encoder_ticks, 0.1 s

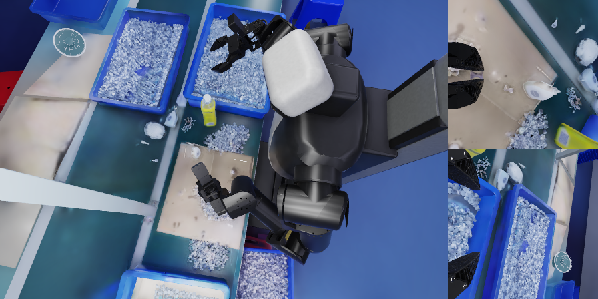R joints 18 -7 -28 -154 19 71 59, 381 -344 219, 80 19 -57, 25 -97 3, 92. L joints 17 16 -18 -139 -52 70 -70, 318 139 60, 37 -40 -84, -74 -67 0, 12. Camera 192 299 1047, 6 -30 -95, -98 -19 0
2249,1966,1733,296,2263,2851,2722,92,2240,2230,1846,461,1453,2849,1251,12

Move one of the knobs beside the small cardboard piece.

2249,1966,1733,296,2263,2851,2722,92,2259,2250,1846,455,1473,2807,1246,0
